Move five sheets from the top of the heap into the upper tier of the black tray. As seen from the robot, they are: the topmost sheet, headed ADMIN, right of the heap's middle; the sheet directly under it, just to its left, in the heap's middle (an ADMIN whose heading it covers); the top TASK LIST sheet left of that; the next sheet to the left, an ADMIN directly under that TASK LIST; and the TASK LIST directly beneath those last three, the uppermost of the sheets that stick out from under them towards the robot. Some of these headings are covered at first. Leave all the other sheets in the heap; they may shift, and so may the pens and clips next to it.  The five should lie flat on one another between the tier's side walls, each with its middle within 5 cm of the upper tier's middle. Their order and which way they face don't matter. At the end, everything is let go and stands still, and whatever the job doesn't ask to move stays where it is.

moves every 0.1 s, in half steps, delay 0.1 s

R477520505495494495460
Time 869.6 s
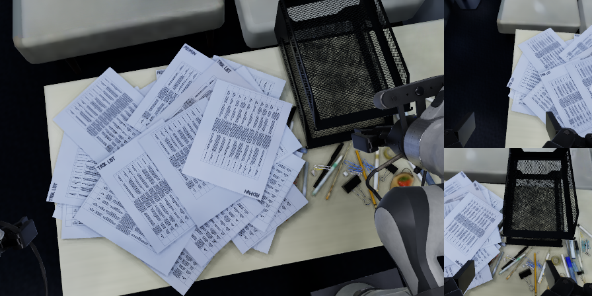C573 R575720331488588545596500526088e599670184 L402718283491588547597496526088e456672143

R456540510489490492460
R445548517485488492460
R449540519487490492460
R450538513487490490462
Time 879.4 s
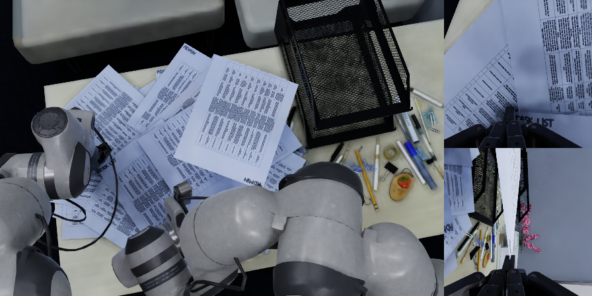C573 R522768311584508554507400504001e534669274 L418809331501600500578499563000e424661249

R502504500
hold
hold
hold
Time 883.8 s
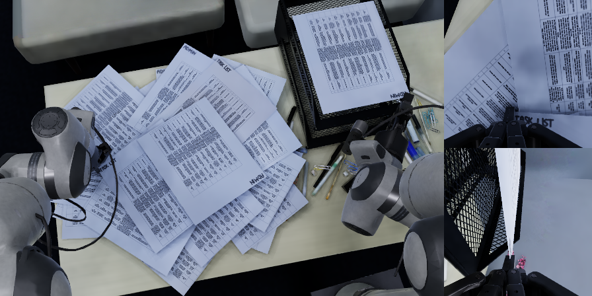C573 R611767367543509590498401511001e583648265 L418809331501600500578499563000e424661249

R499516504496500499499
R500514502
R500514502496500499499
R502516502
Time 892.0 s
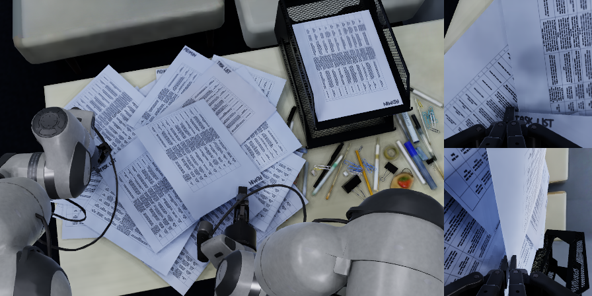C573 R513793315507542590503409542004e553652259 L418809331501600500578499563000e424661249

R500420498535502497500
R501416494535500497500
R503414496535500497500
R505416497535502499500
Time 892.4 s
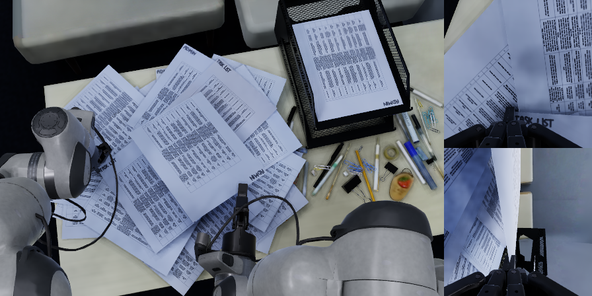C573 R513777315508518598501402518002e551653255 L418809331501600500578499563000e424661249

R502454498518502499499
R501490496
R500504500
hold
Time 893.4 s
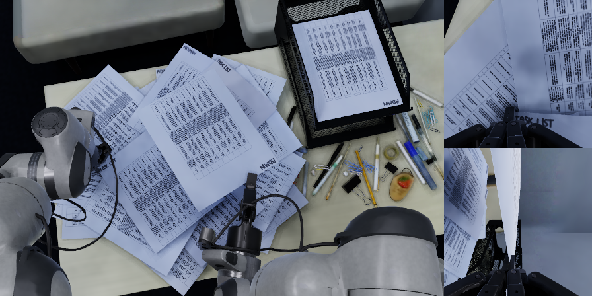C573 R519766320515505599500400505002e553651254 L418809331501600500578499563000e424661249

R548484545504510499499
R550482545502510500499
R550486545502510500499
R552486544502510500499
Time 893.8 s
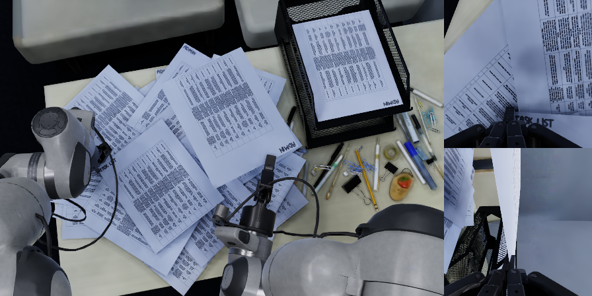C573 R529763329523502597500400502002e557650254 L418809331501600500578499563000e424661249

R553488542502510498499
R553488540502508500499
R555488540502508500499
R555490538502508500499
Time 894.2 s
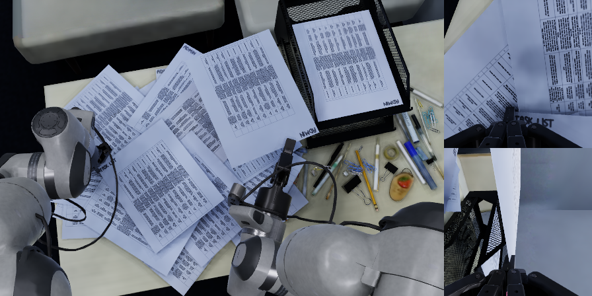C573 R541760337531500595500400500002e561649255 L418809331501600500578499563000e424661249

R555492538500506500499
R555492538500506500499
R558490536500506500499
R558492536500506500499
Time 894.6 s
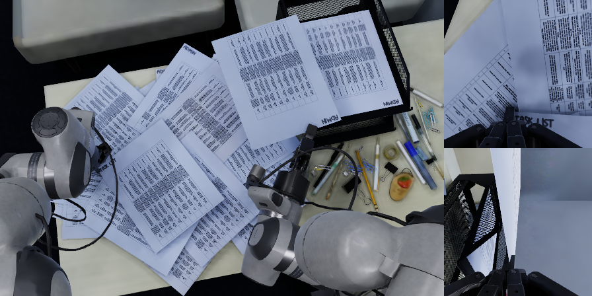C573 R553758345537499593499400499002e565647255 L418809331501600500578499563000e424661249

R558494534500506500499
R560494533
R558496530500504500499
R565496529498504502499
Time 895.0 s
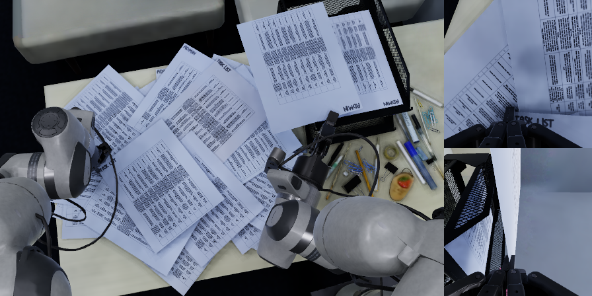C573 R565756352541498591499400499002e570647256 L418809331501600500578499563000e424661249

R562496531498504502499
R562498531
R563500527498502500499
R563500527498504502499
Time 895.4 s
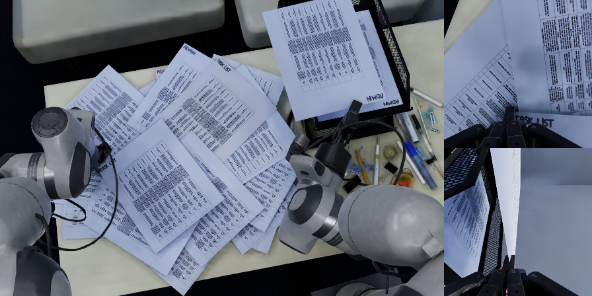C573 R579756358544499590499400500002e574646256 L418809331501600500578499563000e424661249

R561506527496504501499
R561516527494502499499
R544516518
R528528514492500499499
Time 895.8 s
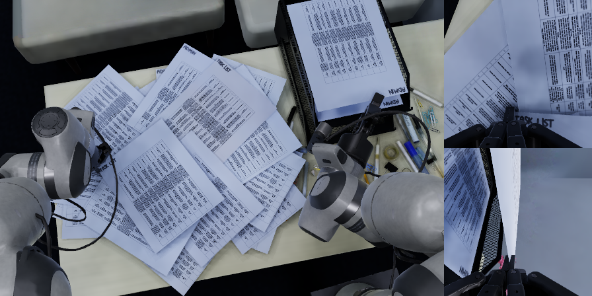C573 R592757363547502588499400503002e577646258 L418809331501600500578499563000e424661249

R515538506490500499499
R519536507492500499499
R511530506494500499499
R502526500492500499499
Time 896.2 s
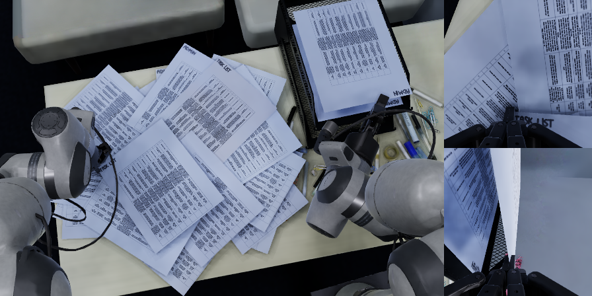C573 R595764364547506588498400508002e577647263 L418809331501600500578499563000e424661249

R500526500492500499499
R502520500
R502518500496500499499
R502516500
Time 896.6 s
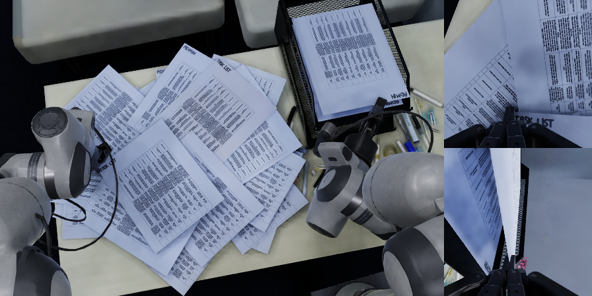C573 R596768364547510588497401513002e576648267 L418809331501600500578499563000e424661249

R500514500496500499499
R502516500
R502514500496500499499
R502508500
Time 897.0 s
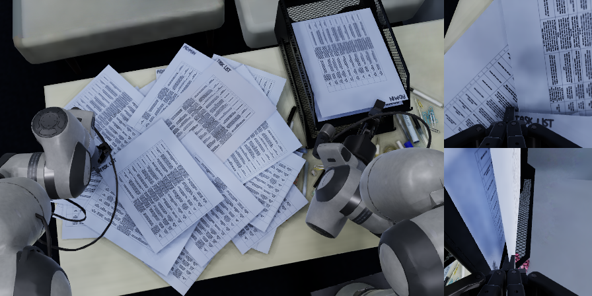C573 R596771364547512587496401515002e576649269 L418809331501600500578499563000e424661249

hold
hold
hold
R502496502488502510517
R501492504477502521517
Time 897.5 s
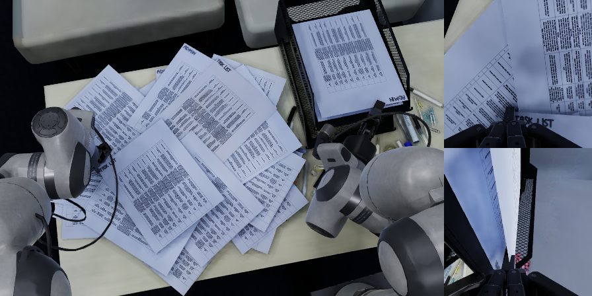C573 R596772364547514587498401517003e576649267 L418809331501600500578499563000e424661249

R504488503470504526514
R505496497472502526505
R504514484472502524500
R507510479472504524500
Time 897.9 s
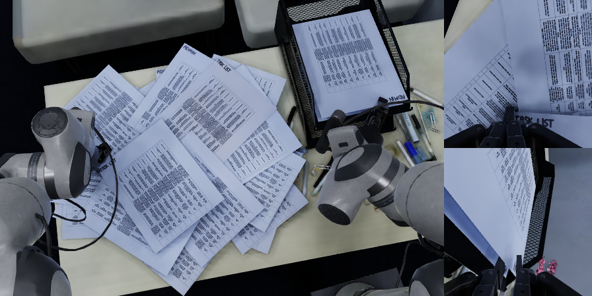C573 R596772364544539581516408536018e583645253 L418809331501600500578499563000e424661249

R498500455484504514510
R482492439495502503510
R479498447502502498507
R464500467
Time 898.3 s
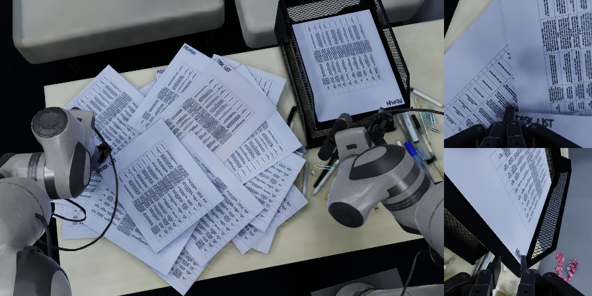C573 R595772355541550576524414544029e586644243 L418809331501600500578499563000e424661249

R446504484498502500500
R433508476
R437506473498504500500
R439508473
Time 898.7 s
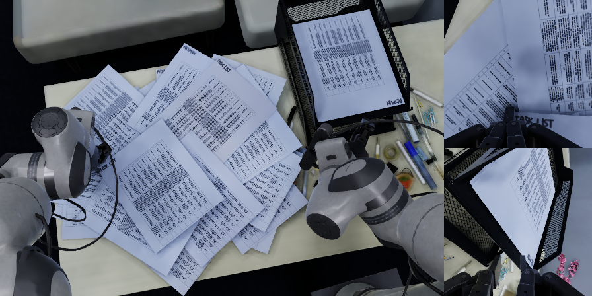C573 R584773350542551575525414545028e585644240 L418809331501600500578499563000e424661249

R439506473
R439510471
R439512471
R439510471500500500500
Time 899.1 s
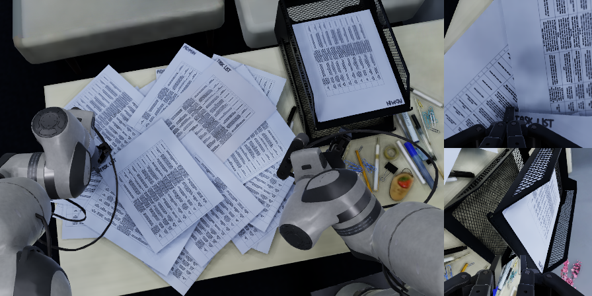C573 R571775344542552575525414545028e582644240 L418809331501600500578499563000e424661249

R439510471500498500500
R440510469
R440510469500498500500
R442512470498496500500
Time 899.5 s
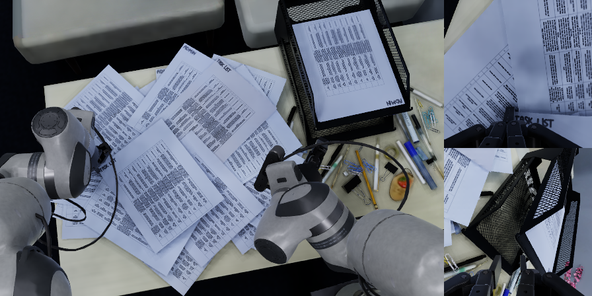C573 R557777338540552575525415546028e579644242 L418809331501600500578499563000e424661249

R444512468
R444512466500496500500
R440512465500494500500
R444514464500494500500
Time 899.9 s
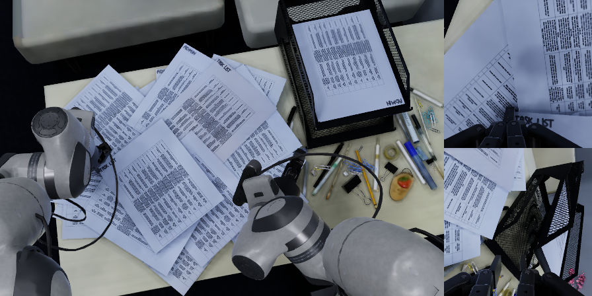C573 R545779332536553577523415548028e574645244 L418809331501600500578499563000e424661249

R446512466500494500500
R444514464500492498500
R447514462500492500500
R447514462502492500500
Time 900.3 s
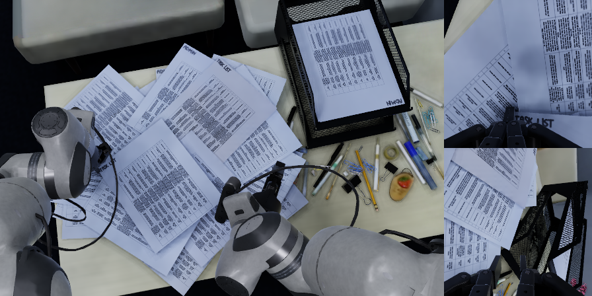C573 R533782325531553578520415550028e570646247 L418809331501600500578499563000e424661249

R445514462502490500500
R447516460500490498500
R447516460500490500500
R449516461500490500500
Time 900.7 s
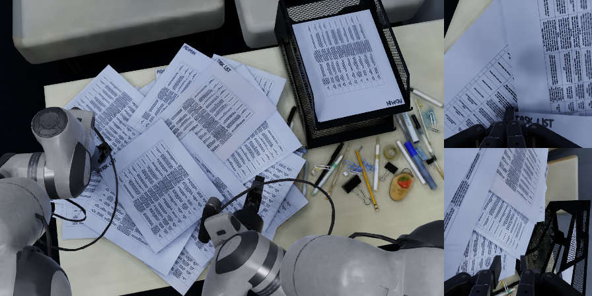C573 R521785317525553581516415551028e564647249 L418809331501600500578499563000e424661249

R447516458500488500500
R449516461502488500500
R447516460502486500500
R449518461500486498500
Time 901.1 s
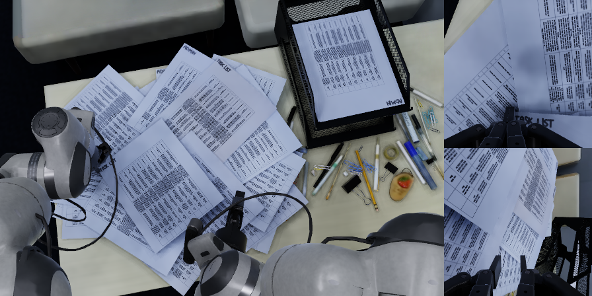C573 R509788308517553583511415552028e558649252 L418809331501600500578499563000e424661249

R452516465500488500500
R469508477502494500500
R478506483502494500500
R476508483500494500500
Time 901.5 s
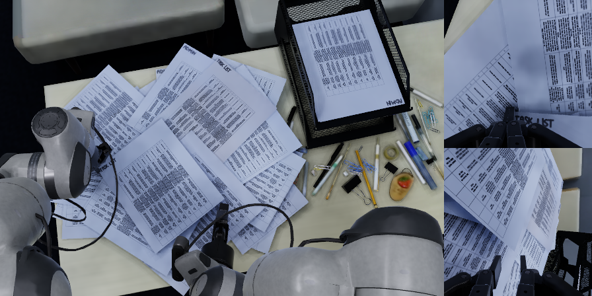C573 R501791302510553584506415553028e553651254 L418809331501600500578499563000e424661249

R475508478500494500500
R480506485502496500500
R486504488502496500500
R488504488
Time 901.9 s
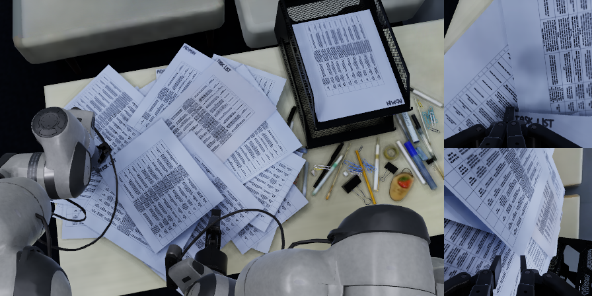C573 R496792299507553584504415553028e550653255 L418809331501600500578499563000e424661249

R489504490500498500500
R489504490500496500500
R491504491
R491504491
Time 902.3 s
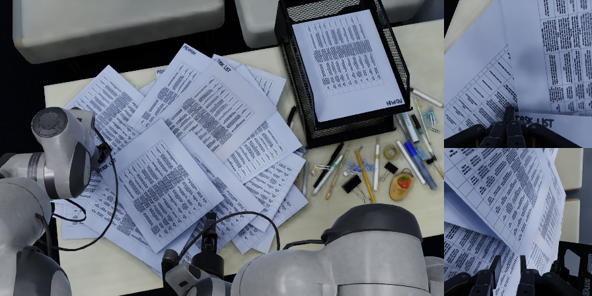C573 R494793297505553584503415553028e549653255 L418809331501600500578499563000e424661249

R495502493
hold
hold
hold
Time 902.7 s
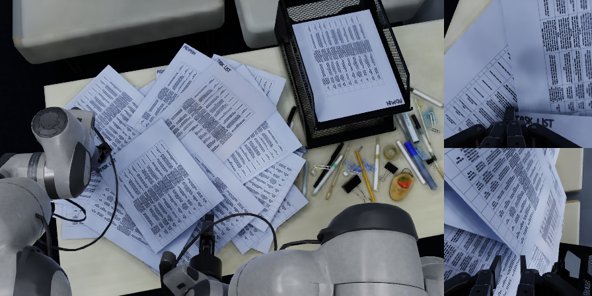C573 R493794296504553584503415553028e548654255 L418809331501600500578499563000e424661249

hold
hold
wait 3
R501512518502498498500
R501526535
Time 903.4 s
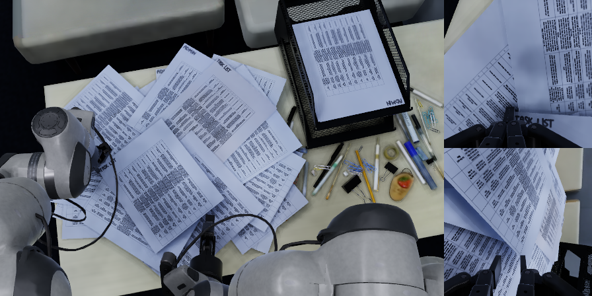C573 R493793296505553585503415553028e548654256 L418809331501600500578499563000e424661249

R502528547
R497514548
R496500530
R498500514
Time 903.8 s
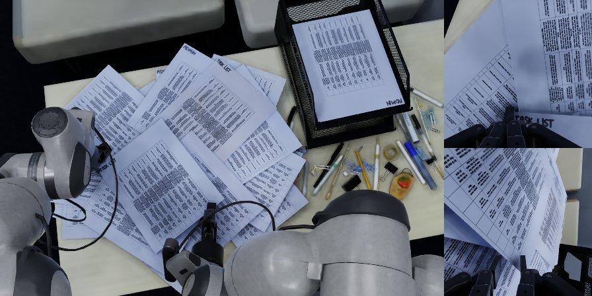C573 R494797305505552585502415552028e545656260 L418809331501600500578499563000e424661249

R497502504
hold
R498500500502498500472 L496484497
R499500496504498501472 L493468495
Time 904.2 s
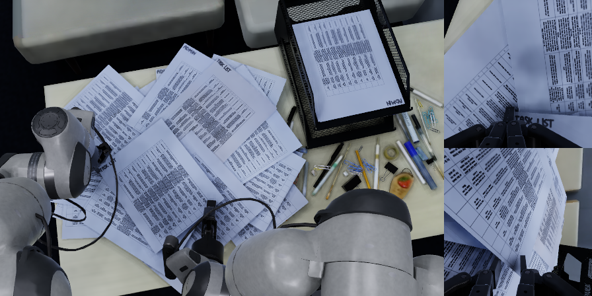C573 R493797305505552585502415552026e546656260 L418808331501600500578499563000e424660248

R499496494508500499476 L474452482
R499492494512500500485 L462448470
R497490495514500500493 L455452463
R499496496510500499500 L473470478
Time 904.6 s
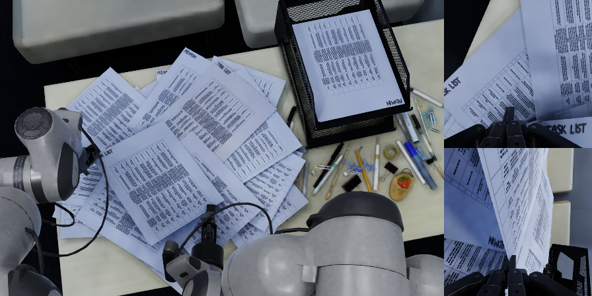C573 R493795304504546589502411546003e544657259 L411800327500600500578500563000e425656241

R498472498518500499500 L465456473
R498446500527500498500 L447438462
R499424494535500499498 L423416447
R499418496535500499500 L427416445
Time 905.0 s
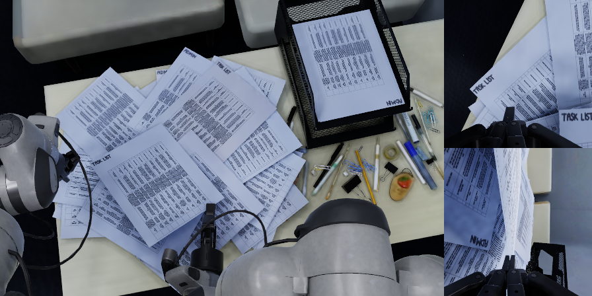C573 R493787304504531595501405531001e541658257 L401789320500600500578500563000e426651231

R500416502535500499500 L438428451
R500420502533500499500 L434430452
R500454500518502499499 L460456470
R500490500 L493486491
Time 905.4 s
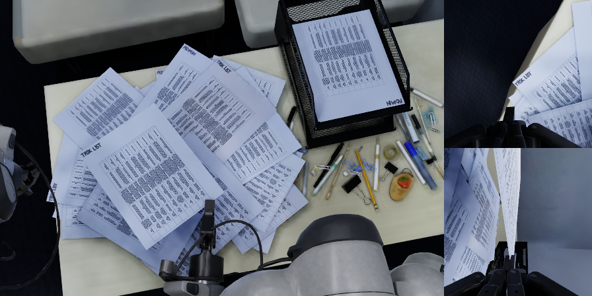C573 R493770304504507600499400507001e540658252 L386774309500600500578500563000e429646219

R499506504 L513508508
R499504504 L503502506
R498504502 L496494501
hold
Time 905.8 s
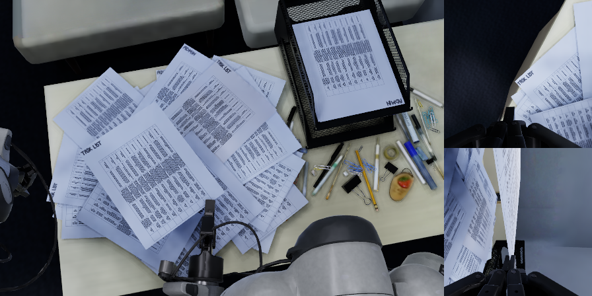C573 R493769304505507600500400507001e540658252 L386774309501600500578499563000e430646217

hold
hold
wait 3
R521494521502504500499
R543488540502510500499
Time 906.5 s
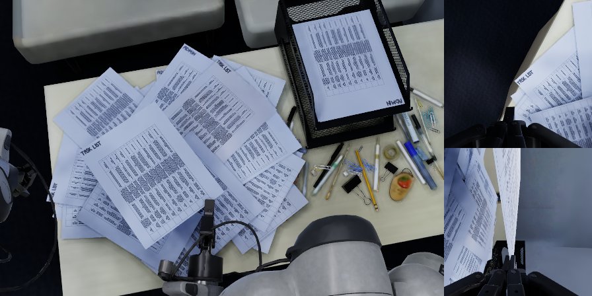C573 R494770304506506600499400506001e540658252 L387774309501600500578499563000e430646217

R556484550502512500499
R548484545502512500499
R548482543502512500499
R550486543502512500499
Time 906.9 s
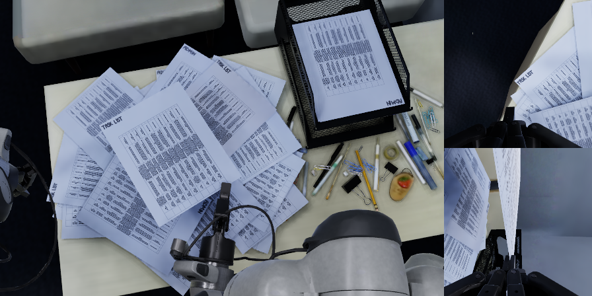C573 R504767314514504599500400505001e544655254 L387774309501600500578499563000e430646217

R552486544502510500499
R551486541502510500499
R551486541502510500499
R551486541502510500499
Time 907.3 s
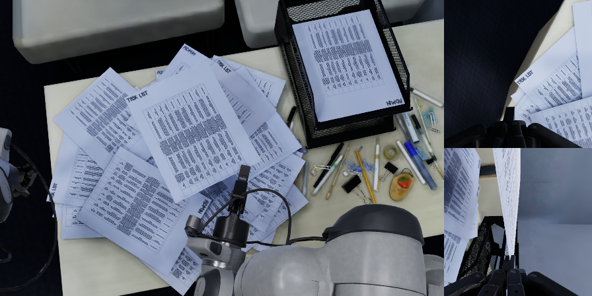C573 R515764324523503597500400503001e549653255 L387774309501600500578499563000e430646217

R553488538502508500499
R551488537500508500499
R553488538500508500499
R557488538502508500499
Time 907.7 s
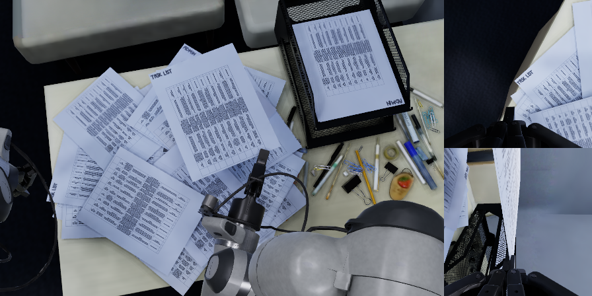C573 R526762332530502595500400502001e553651256 L387774309501600500578499563000e430646217

R556490536502506500499
R556492534500506500499
R556488532500506500499
R554490532500506500499
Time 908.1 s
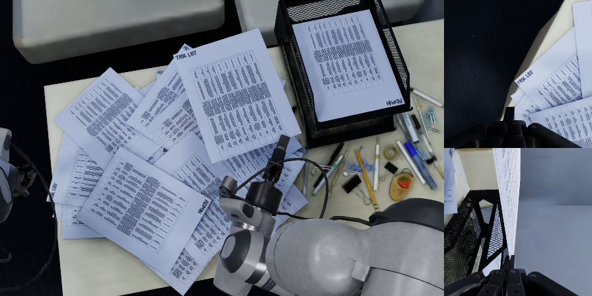C573 R537760339535501594500400501001e558650256 L387774309501600500578499563000e430646217

R556492530500506500499
R560492531502506500499
R558492530
R559494528500502500499
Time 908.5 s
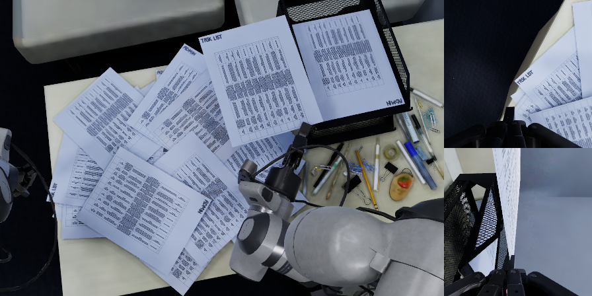C573 R550758346540500592499400500001e563648257 L387774309501600500578499563000e430646217

R561492527500504502499
R561492527
R561494525500502500499
R563496523
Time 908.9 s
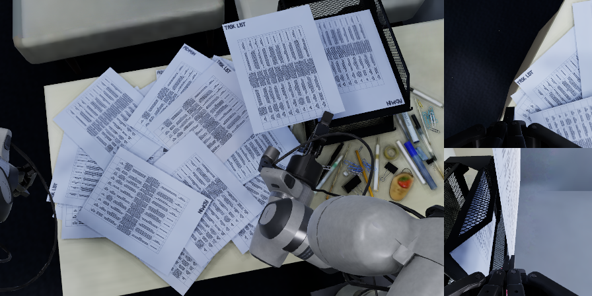C573 R562757352542500591500400500001e568647256 L387774309501600500578499563000e430646217

R561496523500502500499
R561496523
R563496523498502502499
R564496521
